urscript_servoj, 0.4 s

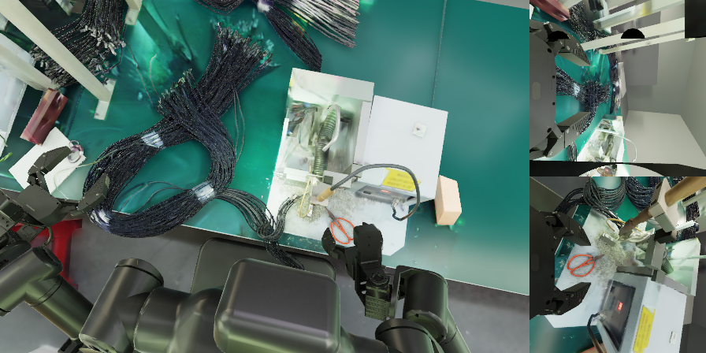R joints 38 -45 -12 -163 -91 63 -57, 242 -177 59, 53 20 -82, 34 -94 0, 91. L joints 26 8 76 -137 24 41 -79, 269 453 228, 89 -37 -26, -38 -92 -2, 108. Camera 155 27 992, 19 4 -98, 20 -98 0
servoj([0.6565, -0.7778, -0.2038, -2.8439, -1.5950, 1.1034, -1.0031]) # right
rq_move(40) # right
servoj([0.4521, 0.1426, 1.3335, -2.3936, 0.4102, 0.7191, -1.3802]) # left
rq_move(0) # left

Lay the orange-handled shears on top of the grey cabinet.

servoj([0.7201, -0.7219, -0.1548, -2.8064, -1.3029, 1.1063, -0.7908]) # right
rq_move(39) # right
rq_move(1) # left
